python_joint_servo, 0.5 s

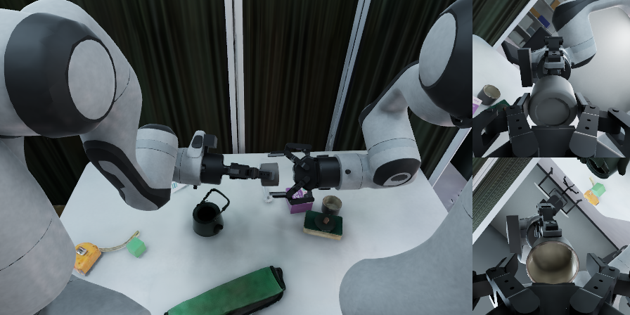R joints -24 8 14 -149 77 87 -67, 370 -58 243, -4 100 0, -71 -3 -70, 85. L joints -17 4 9 -150 -92 97 63, 372 -46 241, -6 -99 -11, -71 -4 70, 54. Camera -152 0 781, 73 4 -68, 2 -100 -3
right.servo_j([-0.413, 0.144, 0.236, -2.598, 1.351, 1.513, -1.162])
right.gripper.move(0.085)
left.servo_j([-0.295, 0.073, 0.155, -2.610, -1.608, 1.695, 1.105])
left.gripper.move(0.054)

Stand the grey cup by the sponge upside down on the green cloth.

right.servo_j([-0.448, 0.056, 0.183, -2.589, 1.228, 1.569, -1.090])
left.servo_j([-0.267, -0.070, 0.201, -2.650, -1.404, 1.824, 0.972])
left.gripper.move(0.014)
